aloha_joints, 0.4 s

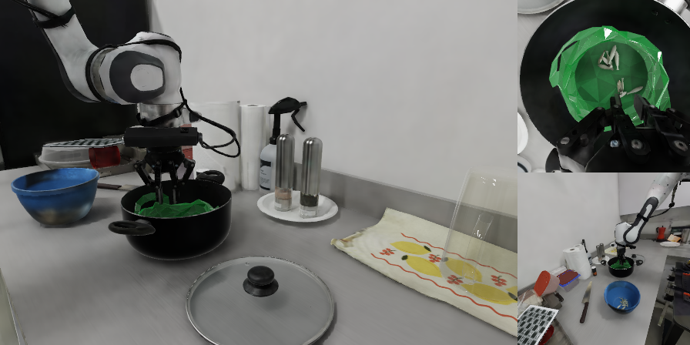R joints -15 31 17 -121 -19 151 -39, 574 30 99, 1 0 -100, -81 58 0, 26. Camera 239 -596 368, 68 68 -29, 71 -70 2
[-0.269, 0.541, 0.294, -2.116, -0.323, 2.633, -0.677, 0.30]

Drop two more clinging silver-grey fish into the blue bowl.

[-0.241, 0.617, 0.255, -2.097, -0.359, 2.690, -0.653, 0.30]
